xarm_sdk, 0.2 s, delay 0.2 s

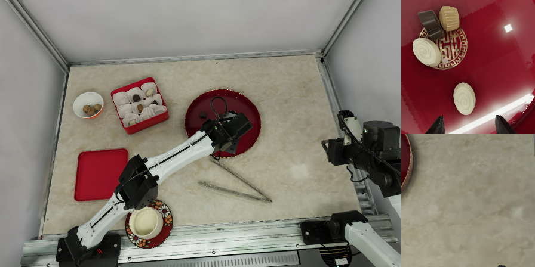R 245 -377 207, 62 6 -78, 9 -100 -1, 44. L 334 -71 52, 35 -17 -92, -41 -91 1, 45. Camera -10 37 927, 40 -2 -92, -6 -100 0
right.set_servo_cartesian([244.8, -377.2, 207.1, -179.4, -38.6, 4.7])
right.set_gripper_position(413)
left.set_servo_cartesian([334.5, -71.3, 51.9, 179.4, -22.8, -23.8])
left.set_gripper_position(424)

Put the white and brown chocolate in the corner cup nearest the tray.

right.set_servo_cartesian([244.7, -377.2, 206.9, -179.4, -38.6, 4.7])
right.set_gripper_position(411)
left.set_servo_cartesian([343.4, -73.0, 19.2, 180.2, -22.0, -23.6])
left.set_gripper_position(426)
